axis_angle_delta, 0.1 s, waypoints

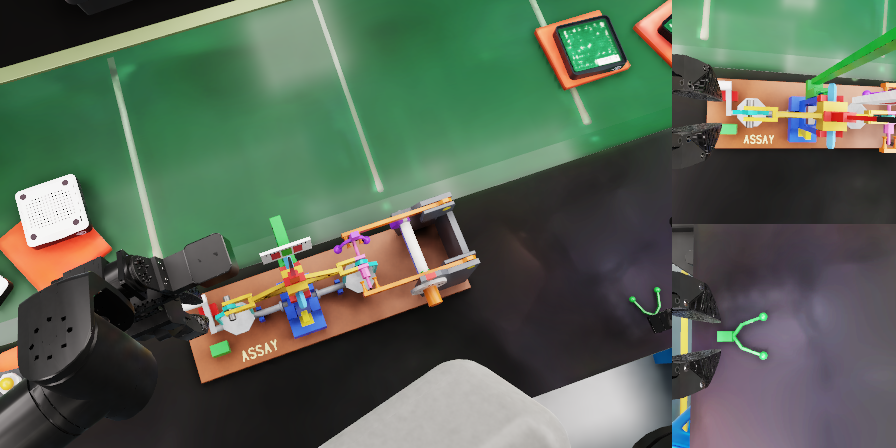R 156 -510 36, 1 -1 -100, 2 -100 1, 27. L 372 159 182, 0 -25 -97, -100 -2 0, 21. Camera 153 38 1142, 28 -9 -96, -32 -95 0

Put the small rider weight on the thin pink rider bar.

right position: 0.0 0.0 -0.6; rotation: 0.17 0.86 0.48 0.1; gripper: 2.8
left position: 0.0 0.0 0.0; gripper: 2.2
